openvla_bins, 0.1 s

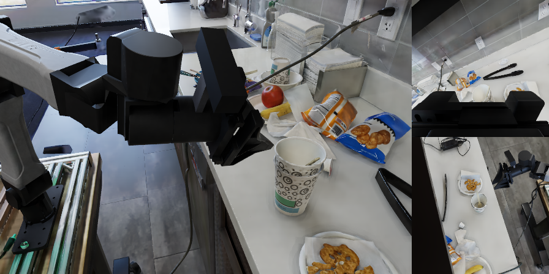R 81 -3 414, 94 -4 33, 21 85 -49, 38. Camera 445, -3 -83 -56

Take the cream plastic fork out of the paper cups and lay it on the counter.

131 130 125 131 129 126 130
